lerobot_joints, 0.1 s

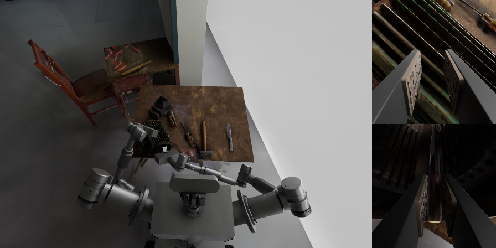R joints 146 -119 -133 -66 -6 55 68, 415 228 61, 67 51 -54, 43 -86 -28, 12. L joints 57 110 -85 -117 -4 111 -11, 482 278 204, 48 -18 -86, -36 -93 0, 21. Camera -196 13 1288, 57 3 -82, 4 -100 -1
{"right_j1.pos": 146.2, "right_j2.pos": -119.1, "right_j3.pos": -133.0, "right_j4.pos": -66.4, "right_j5.pos": -6.5, "right_j6.pos": 55.5, "right_j7.pos": 67.7, "right_grip.pos": 16, "left_j1.pos": 56.6, "left_j2.pos": 109.7, "left_j3.pos": -84.8, "left_j4.pos": -117.1, "left_j5.pos": -4.3, "left_j6.pos": 111.3, "left_j7.pos": -11.3, "left_grip.pos": 27}

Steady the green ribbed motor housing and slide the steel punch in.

{"right_j1.pos": 146.1, "right_j2.pos": -119.1, "right_j3.pos": -133.1, "right_j4.pos": -66.3, "right_j5.pos": -6.6, "right_j6.pos": 55.4, "right_j7.pos": 67.8, "right_grip.pos": 29, "left_j1.pos": 56.6, "left_j2.pos": 109.7, "left_j3.pos": -84.8, "left_j4.pos": -117.1, "left_j5.pos": -4.3, "left_j6.pos": 111.3, "left_j7.pos": -11.3, "left_grip.pos": 27}
